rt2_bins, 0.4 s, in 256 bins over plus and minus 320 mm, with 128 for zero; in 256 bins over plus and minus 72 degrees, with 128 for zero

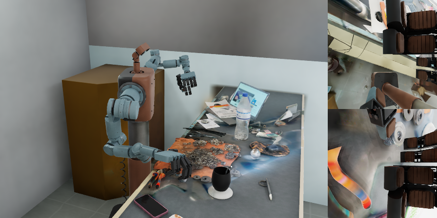R 318 -593 27, 13 -19 -97, -52 82 -23, 29, tips -70 -75 105, -78 -119 114, -51 -121 109, -14 -82 62, 5 -92 53. L 289 413 141, 12 6 -99, 47 -88 0, 83, tips -75 65 113, -92 160 115, -68 172 112, -12 82 61, 8 92 54. Base. Head -6 49. Camera 387 -1915 850, -11 93 -34, 99 11 0

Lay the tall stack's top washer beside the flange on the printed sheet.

0 128 128 127 128 128 128 192 128 128 128 128 128 128 127 125 129 128 128 128 128 128 128 128 128 128 128 128 128 110 128 128 128 128 128 128 128 128 128 128 128 128 128 128 128 128 128 128 128 128
